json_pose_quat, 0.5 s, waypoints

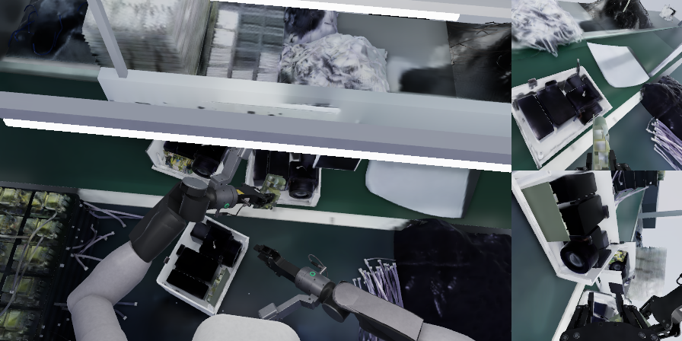R 350 2 176, 50 73 -46, 35 32 88, 31. L 505 3 216, 39 -64 -67, -58 -73 37, 25. Camera 44 12 1291, 44 2 -90, 9 -100 2
{"right": {"position": [0.350, 0.002, 0.176], "rotation": [0.128, 0.297, 0.801, 0.504], "gripper": 0.031}, "left": {"position": [0.505, 0.003, 0.216], "rotation": [0.285, 0.882, -0.233, 0.294], "gripper": 0.025}}

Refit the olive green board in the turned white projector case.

{"right": {"position": [0.305, 0.049, 0.154], "rotation": [0.073, 0.231, 0.922, 0.303], "gripper": 0.025}, "left": {"position": [0.526, 0.009, 0.180], "rotation": [0.145, 0.847, -0.446, 0.249], "gripper": 0.000}}
